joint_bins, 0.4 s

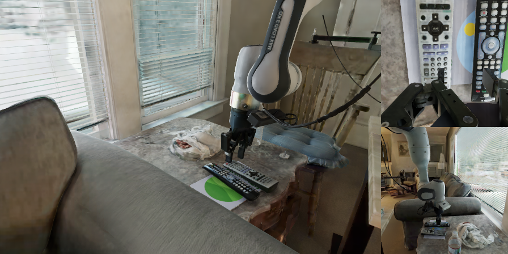R joints 10 43 6 -131 17 177 15, 477 141 72, 3 11 -99, 30 95 12, 54. Camera 219 794 491, 50 -76 -41, -83 -55 1

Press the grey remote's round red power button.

139 149 109 158 119 110 136 0
